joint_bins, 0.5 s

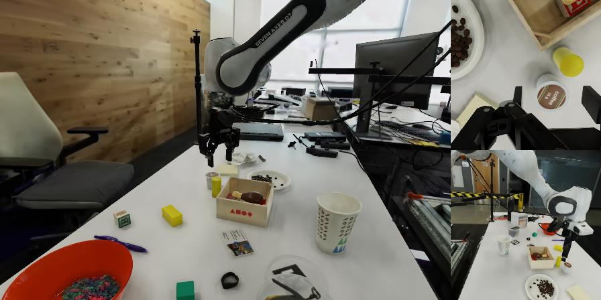R joints -1 31 -6 -101 2 133 27, 658 -82 100, 0 -2 -100, 56 83 -1, 67. Camera 447 580 384, 27 -90 -33, -96 -28 1

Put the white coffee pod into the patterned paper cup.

126 138 128 137 129 129 131 195
